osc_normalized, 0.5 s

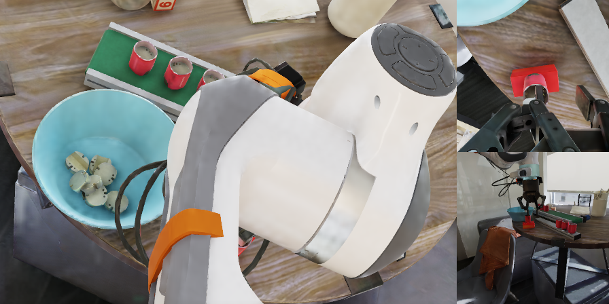R 513 -279 68, 1 -1 -100, 53 -85 1, 42. Camera 298 0 711, 40 -34 -85, -14 -94 31

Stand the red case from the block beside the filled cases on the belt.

[-0.054, 0.050, 0.046, 0.123, -0.179, 0.003, -0.21]
